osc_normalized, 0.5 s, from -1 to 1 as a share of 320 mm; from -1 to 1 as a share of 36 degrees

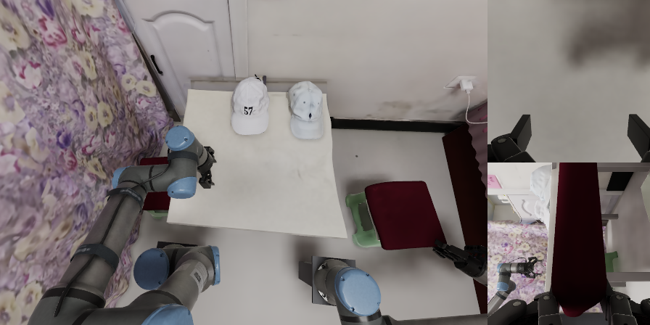R 178 -752 403, 52 85 0, 0 0 -100, 36. L 350 180 602, -1 -15 -99, 100 5 -2, 88. Camera 81 -3 1485, 34 7 -94, 9 -100 -4

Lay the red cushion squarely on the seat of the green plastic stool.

[-0.027, -0.084, -0.229, -0.003, -0.002, -0.034, 1.00, 0.000, 0.000, 0.000, 0.000, 0.000, 0.000, -1.00]
